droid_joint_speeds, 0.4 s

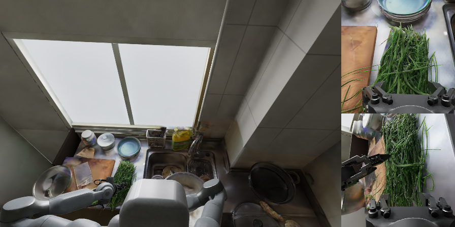R joints -8 65 -87 114 130 42 16, 277 204 298, 41 76 -50, -2 -54 -84, 61. L joints -13 -12 84 -128 -108 11 -52, 371 275 320, 51 1 -86, 1 -100 0, 89. Camera -58 -62 1542, 68 0 -73, 3 -100 3

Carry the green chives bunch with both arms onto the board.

[-0.29, 0.03, 0.15, -0.20, -0.23, -0.16, 0.02, 0.33, 0.16, -0.33, 0.05, 0.43, 0.03, -0.19, 0.16, 0.00]
